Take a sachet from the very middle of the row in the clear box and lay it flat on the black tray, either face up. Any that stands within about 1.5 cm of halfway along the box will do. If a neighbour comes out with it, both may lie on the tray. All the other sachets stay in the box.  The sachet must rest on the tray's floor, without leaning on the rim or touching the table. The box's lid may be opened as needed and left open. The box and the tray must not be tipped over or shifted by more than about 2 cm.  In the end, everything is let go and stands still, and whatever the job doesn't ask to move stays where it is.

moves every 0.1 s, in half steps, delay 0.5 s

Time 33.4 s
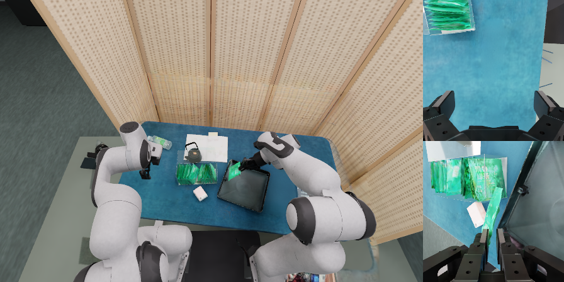C555 R549758384431573495573569502009e583643290 L431735371502600498491499400085e451649255

R500624528
R500596528
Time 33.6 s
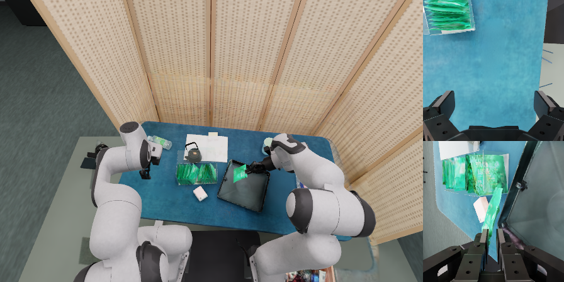C555 R559764380421561496561579502009e583645298 L431735371502600498491499400085e451649255

R501574527
R503548526
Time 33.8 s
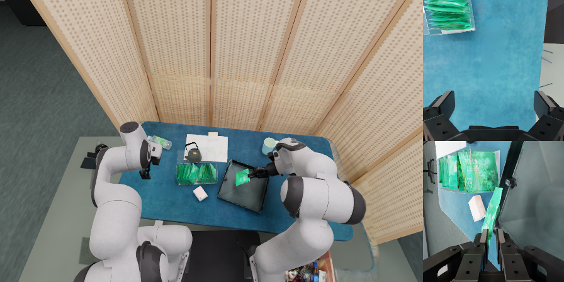C555 R561774379419558496558581502009e582648308 L431735371502600498491499400085e451649255

R503528526
R503514526
